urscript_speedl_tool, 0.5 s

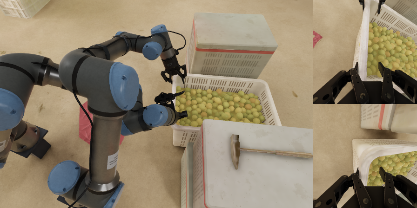R 123 788 693, 37 88 -30, 92 -38 0, 57. L 101 782 471, 35 81 47, 92 -39 0, 57. Camera 1073, 0 82 57, 100 0 0

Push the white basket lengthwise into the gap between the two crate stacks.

speedl(in_tool([0.003, -0.032, 0.000, 0.02, 0.00, -0.02]), a=5) # right
rq_move(91) # right
speedl(in_tool([-0.005, -0.020, 0.011, 0.04, 0.00, 0.02]), a=5) # left
rq_move(91) # left
